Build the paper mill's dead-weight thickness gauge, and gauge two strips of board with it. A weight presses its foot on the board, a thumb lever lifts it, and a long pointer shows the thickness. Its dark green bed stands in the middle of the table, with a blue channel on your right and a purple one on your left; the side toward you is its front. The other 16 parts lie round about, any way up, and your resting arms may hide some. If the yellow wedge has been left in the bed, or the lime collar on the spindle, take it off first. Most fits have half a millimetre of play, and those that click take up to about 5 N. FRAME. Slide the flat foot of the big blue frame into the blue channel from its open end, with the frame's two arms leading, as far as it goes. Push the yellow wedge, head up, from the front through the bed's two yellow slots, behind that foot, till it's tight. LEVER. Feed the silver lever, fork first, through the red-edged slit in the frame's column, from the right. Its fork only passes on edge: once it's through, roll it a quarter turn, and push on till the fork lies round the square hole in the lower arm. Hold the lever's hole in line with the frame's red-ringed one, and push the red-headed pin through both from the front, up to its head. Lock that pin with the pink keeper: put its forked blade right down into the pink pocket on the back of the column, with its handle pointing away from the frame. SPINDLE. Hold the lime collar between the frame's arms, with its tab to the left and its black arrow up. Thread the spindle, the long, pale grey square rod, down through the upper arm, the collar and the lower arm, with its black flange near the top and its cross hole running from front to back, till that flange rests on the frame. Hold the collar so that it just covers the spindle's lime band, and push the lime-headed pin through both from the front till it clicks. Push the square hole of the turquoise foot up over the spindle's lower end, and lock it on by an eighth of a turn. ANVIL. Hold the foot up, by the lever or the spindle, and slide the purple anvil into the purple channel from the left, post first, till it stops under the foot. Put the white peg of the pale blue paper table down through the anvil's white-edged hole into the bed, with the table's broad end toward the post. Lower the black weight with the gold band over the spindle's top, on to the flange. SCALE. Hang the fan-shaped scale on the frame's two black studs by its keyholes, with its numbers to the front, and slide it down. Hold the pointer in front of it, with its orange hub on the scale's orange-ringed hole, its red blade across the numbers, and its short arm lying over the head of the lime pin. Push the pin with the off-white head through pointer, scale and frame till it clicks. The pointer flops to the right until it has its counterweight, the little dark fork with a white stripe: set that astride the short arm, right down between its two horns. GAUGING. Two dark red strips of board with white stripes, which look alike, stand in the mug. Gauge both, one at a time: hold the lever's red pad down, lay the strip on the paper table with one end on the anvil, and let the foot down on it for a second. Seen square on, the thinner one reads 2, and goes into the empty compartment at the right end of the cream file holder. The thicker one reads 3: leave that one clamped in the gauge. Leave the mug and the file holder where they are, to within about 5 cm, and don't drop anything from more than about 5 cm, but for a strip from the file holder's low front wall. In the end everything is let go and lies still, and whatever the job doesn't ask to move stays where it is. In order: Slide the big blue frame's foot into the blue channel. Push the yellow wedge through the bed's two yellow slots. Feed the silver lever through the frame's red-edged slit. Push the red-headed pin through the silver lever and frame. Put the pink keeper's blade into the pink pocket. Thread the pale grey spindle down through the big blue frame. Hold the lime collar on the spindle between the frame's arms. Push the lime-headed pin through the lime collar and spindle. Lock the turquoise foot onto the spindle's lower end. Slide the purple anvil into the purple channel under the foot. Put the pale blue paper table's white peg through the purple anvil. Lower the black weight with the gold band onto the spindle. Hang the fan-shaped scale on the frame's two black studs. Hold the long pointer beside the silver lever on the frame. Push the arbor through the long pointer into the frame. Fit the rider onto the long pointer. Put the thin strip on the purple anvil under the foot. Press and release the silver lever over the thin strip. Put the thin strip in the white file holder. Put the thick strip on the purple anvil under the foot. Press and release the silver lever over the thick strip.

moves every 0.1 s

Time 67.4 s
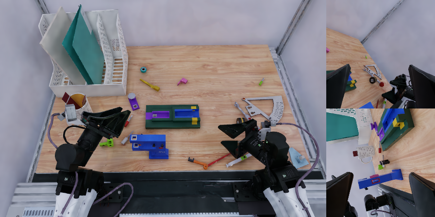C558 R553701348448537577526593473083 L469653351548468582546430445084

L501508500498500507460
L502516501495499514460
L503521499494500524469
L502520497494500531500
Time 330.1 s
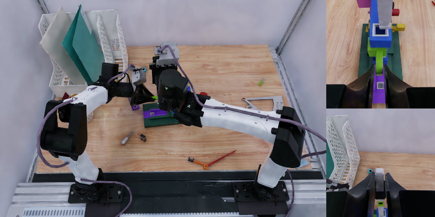C558 R499644390494495600600503506012 L494695386595527513513501401010

R501503498
R501502498
R501499498503499501490
R501498498503499501490
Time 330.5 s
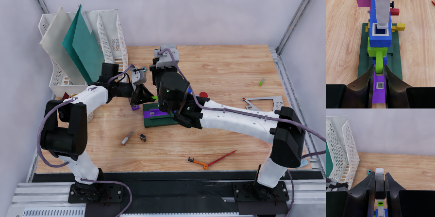C558 R500645390494493600600502507012 L494695386595527513513500401010

hold
hold
R499499499
R499501499501499500490
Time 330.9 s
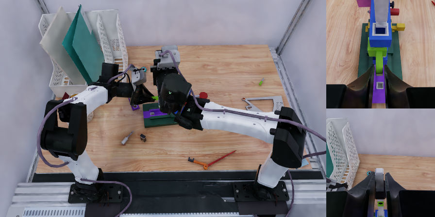C558 R500644389494491599600503507012 L494695386595527513513500401010

R499503499
R498504500
R498503500
R498502500
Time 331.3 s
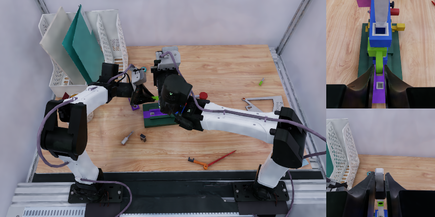C558 R500645389494491599600503507012 L494695386595527513513500401010

R498503500
R498503500
R498503500
R499502500
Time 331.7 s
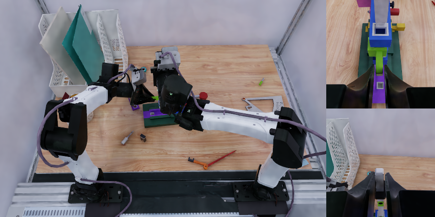C558 R500645389493491599600502507012 L494695386595527513513501401010

R499502500
R499502501
R500502501
R500502501
hold
R500503501
R499505500501500500490
R499507500
R499509500
R499507501
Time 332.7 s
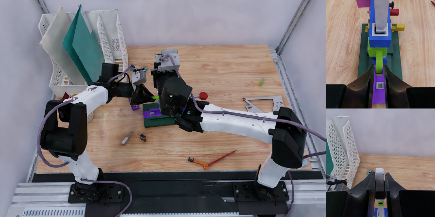C558 R500647389492491599600502508012 L494695386595527513513501401010

R499508501
R499510501
R499512501
R498512501
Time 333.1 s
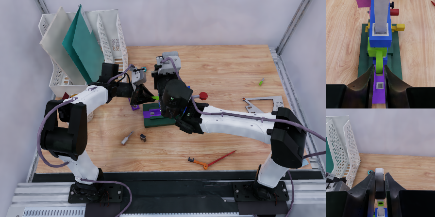C558 R500649389492490599600503508012 L494695386595527513513501401010

R498511501
R498509502
R498508502
R498507502
